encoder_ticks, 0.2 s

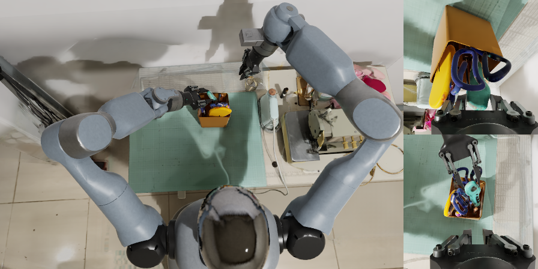R joints -111 -62 82 72 56 -24 -77, 545 -108 312, -1 26 -97, 100 8 1, 19. L joints 102 70 -47 -107 68 13 -16, 528 8 196, 36 -66 -66, 91 40 11, 40. Camera 37 49 1267, 29 0 -96, -5 -100 -1
789,1344,2983,2867,2686,1776,1173,19,3209,2840,1516,830,2820,2196,1863,40

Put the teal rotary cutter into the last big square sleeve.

789,1344,2983,2867,2686,1776,1173,19,3212,2835,1513,832,2823,2193,1864,0
